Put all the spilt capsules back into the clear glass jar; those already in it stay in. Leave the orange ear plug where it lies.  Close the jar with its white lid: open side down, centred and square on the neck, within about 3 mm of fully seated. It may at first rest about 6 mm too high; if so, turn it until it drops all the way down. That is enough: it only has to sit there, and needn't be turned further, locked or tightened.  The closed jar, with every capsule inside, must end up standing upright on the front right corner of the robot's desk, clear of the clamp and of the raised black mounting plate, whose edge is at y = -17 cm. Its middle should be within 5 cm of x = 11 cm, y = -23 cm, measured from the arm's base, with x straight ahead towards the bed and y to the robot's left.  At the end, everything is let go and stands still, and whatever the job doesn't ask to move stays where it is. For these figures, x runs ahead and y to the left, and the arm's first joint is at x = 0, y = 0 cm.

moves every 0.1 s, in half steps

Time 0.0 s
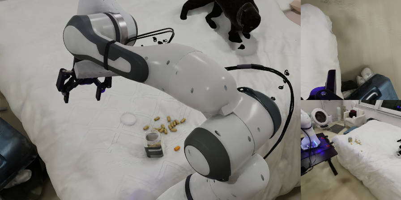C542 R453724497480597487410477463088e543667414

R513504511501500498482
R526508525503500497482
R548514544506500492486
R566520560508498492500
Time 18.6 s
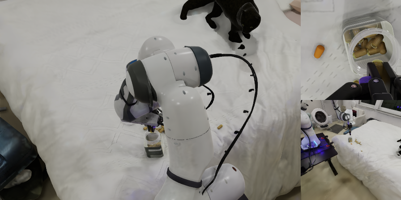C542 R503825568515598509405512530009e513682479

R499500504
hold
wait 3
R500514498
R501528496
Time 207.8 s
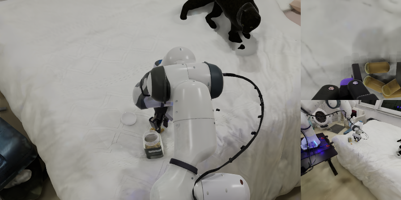C542 R514855597500600499433499426042e527714508

R505500495
R503504495
R501506494
R501510494
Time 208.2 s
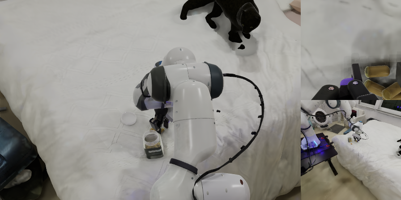C542 R515856596500600500433499426042e527714508

R501512496
R501512498
R500512500
R500512500
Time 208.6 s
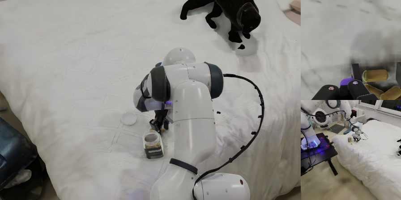C542 R515856595500600499433499426042e527714508

R500510502
R500510502
R499508504
R499508504
R499508504
R499508504
R499508504
R499506506
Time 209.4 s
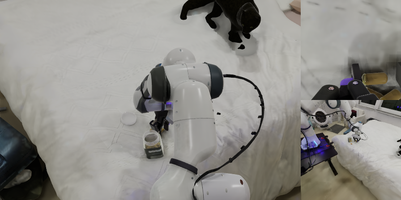C542 R515857594500600499433499426042e527714508

R499504506
R499502506
R499500506
R499500506
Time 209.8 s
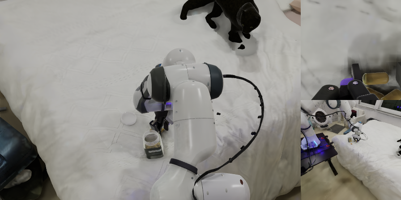C542 R515858595500600500433500426042e527715508

hold
hold
hold
hold
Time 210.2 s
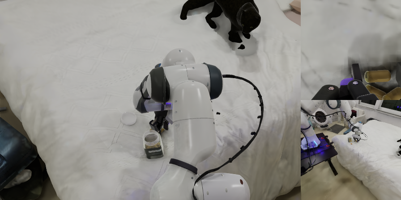C542 R514858596500600500433500426042e526715509

hold
R501500498498502500460
R501500498498502500460
R501500496498502500462
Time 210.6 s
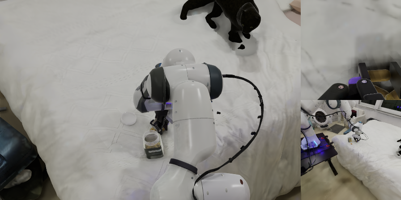C542 R515857596500600500433500426028e527715509

R498502492498500500472
R496502493498500500474
R496502493498500500474
R496502493498500500474
R496502493
R496502493
R496502493
R496502493
R497484497
R497466503
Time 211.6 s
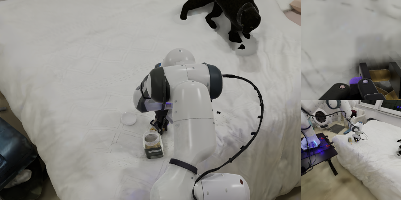C542 R515857596500600500433500426026e526715508

R495438503500510500490
R496410507504520499490
R499390502507534496490
R500378490509544496490
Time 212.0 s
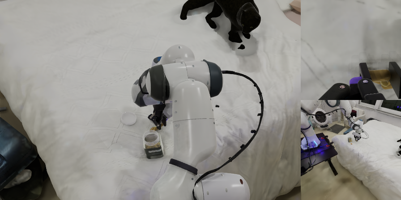C542 R513849597501600500427501432026e525710506

R500380475509550494490
R500382465511552495490
R498394455511554495490
R496402448511556495490
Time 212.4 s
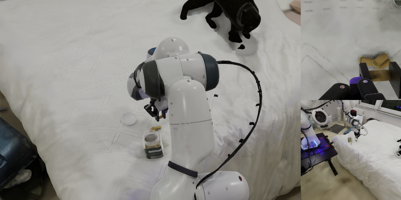C542 R512836594506600503412506452026e521700499

R491418438511556495490
R486430433514556497490
R480446425514556497490
R477458419516554498490
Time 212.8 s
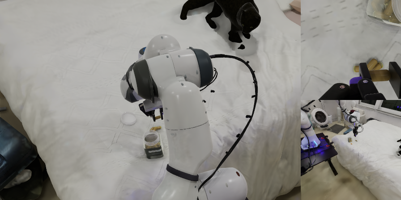C542 R509829585511599503403512477026e515692492

R475468420516552498490
R478472425516546498490
R483474436516540498490
R490474449515532501490
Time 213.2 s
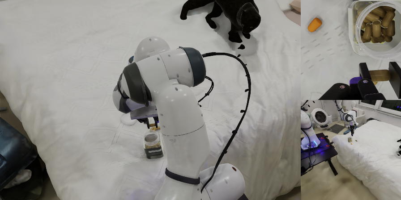C542 R504829575515599504401515498026e510688485

R495474460515528501490
R496474468513522501490
R498474476513518501490
R497476480511516502490
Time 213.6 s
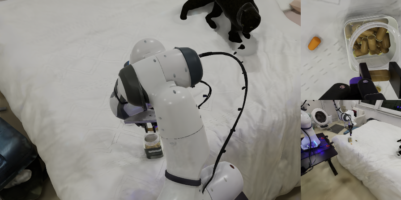C542 R503828569518598505402517511026e508685482

R499476488511512504490
R500476490511510504490
R500476490511510504490
R497476486511512504490
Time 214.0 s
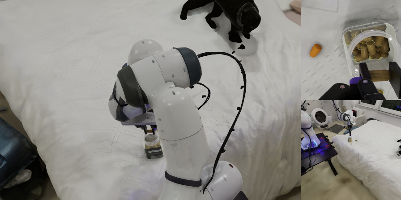C542 R502828567518598505403517516026e507685480

R498476490509510504490
R499476494509506504490
R500476500509504504490
R503476503509502504490
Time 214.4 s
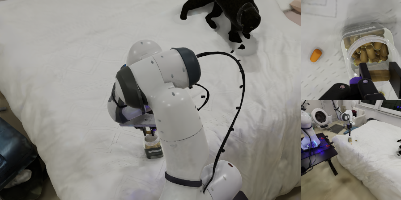C542 R501828565519598505403518518026e507684479

R503476503509502504490
R503476503509502504490
R502480501507500504490
R500484500
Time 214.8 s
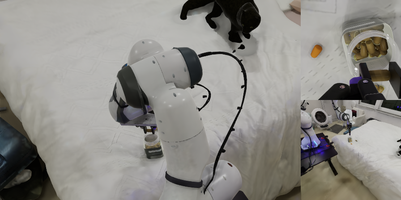C542 R502826566518598508403516520026e507683478

R500492498
hold
hold
R500504502
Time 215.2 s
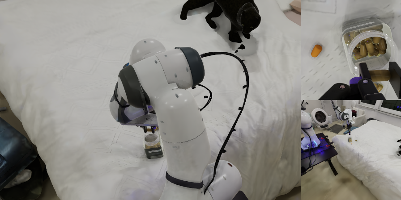C542 R502825565517598509403515520026e508682477

R501504504
R499504504
R499504504
R499504504
R499504504
R499504504
R499504504
R499504504
R501504504
R499504504
R499502506
R499500504
hold
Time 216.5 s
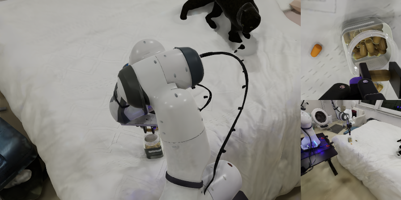C542 R502825566517598509403515519026e508682477

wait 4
R501512498
R501526496
R501536496
R501540494
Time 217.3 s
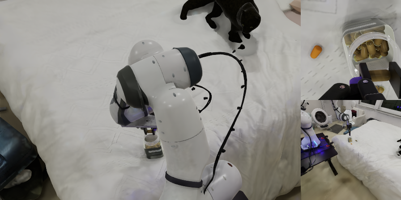C542 R502828566518598509403516519026e507683478

R499530494498502500514
R497518497499502502510
R496508499500504502510
R494502501
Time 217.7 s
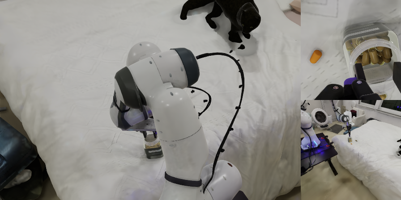C542 R503831565519598508403517518035e506685480

R494500501
R496500501
R496502499
R496502499
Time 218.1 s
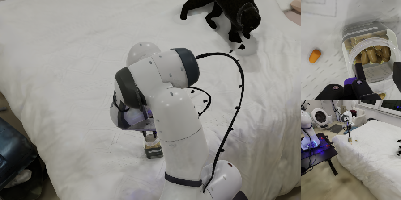C542 R502831565518598509403516519035e506685480

hold
hold
hold
R500482502
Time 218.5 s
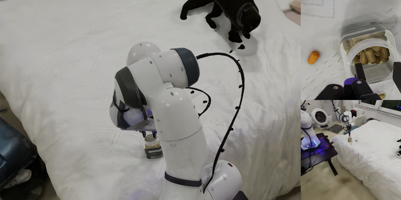C542 R502831565518598508403516520035e506685480

R501462504
R504442516499506502491
R508424523499512502491
R520438539497526505494
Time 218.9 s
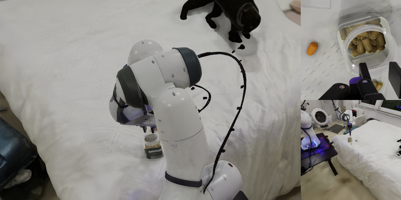C542 R501827568516598509403514522026e507684479

R528460549496538507500
R534486558496546507500
R534506564496548507500
R531524569496550507500
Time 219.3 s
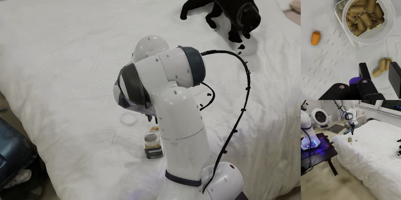C542 R506822578512599507411508545026e510685482

R525536570496550507500
R520544567494552508500
R518548566494552508500
R517552564494552508500
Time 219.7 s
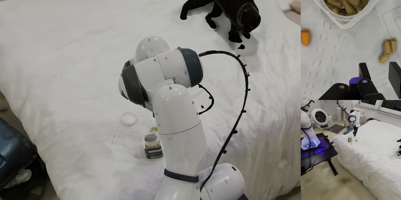C542 R511828587508600504426504568026e509693490

R517556562496550507500
R514558556496548507500
R510556549496544507500
R506548542496536507500
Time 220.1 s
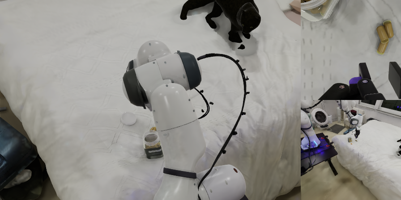C542 R514837595504600502445501584026e510702498

R504538534495530505500
R503530528495524505500
R499522523495520503500
R498518519495516503500
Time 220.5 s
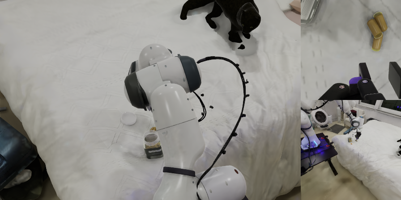C542 R515841599502600502456499590026e510708502

R497514515495514503500
R496508511495510503500
R498508509497508503500
R498508509497508503500
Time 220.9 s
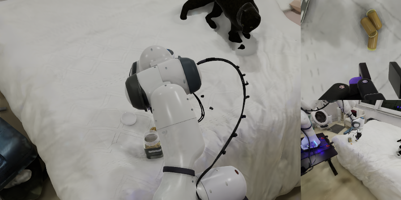C542 R515844601501600502462499593026e511711503

R498510509497510503500
R498508507496506501500
R497504505
R497500503
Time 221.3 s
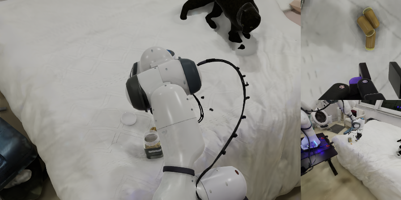C542 R516845602500600502465498594026e511712504

R496498501
R496496499
R498496499
hold
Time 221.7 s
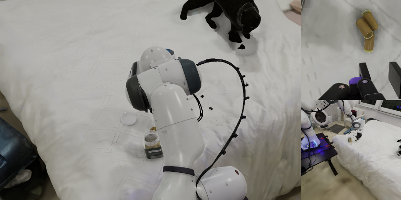C542 R515845602500600500465500594026e511713504

hold
hold
hold
hold
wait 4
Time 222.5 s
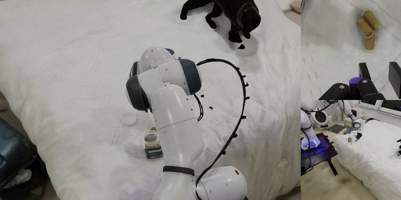C542 R515845602500600500465500594026e511713505

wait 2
R496510499
R490522500500496500500
R485536499
R484546502500494500500
R484546504
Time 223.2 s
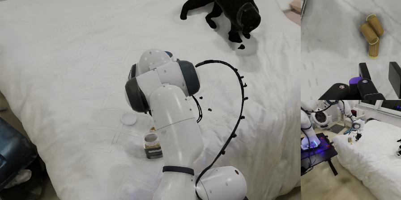C542 R514849601500600498464502593026e510715505

R485544508
R490528509
R492516510
R493506512505498503500
